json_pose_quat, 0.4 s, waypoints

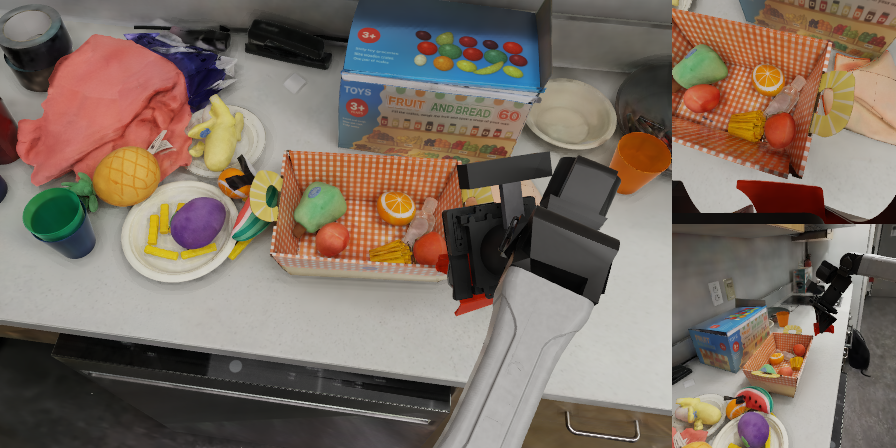R 470 -132 138, 53 26 -81, 35 -93 -7, 55. Camera 156 -1 769, 50 6 -86, 13 -99 0
{"arm": {"position": [0.470, -0.132, 0.138], "rotation": [0.086, -0.938, -0.161, -0.296], "gripper": 0.055}}

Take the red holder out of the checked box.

{"arm": {"position": [0.451, -0.161, 0.098], "rotation": [0.122, -0.904, -0.233, -0.338], "gripper": 0.044}}
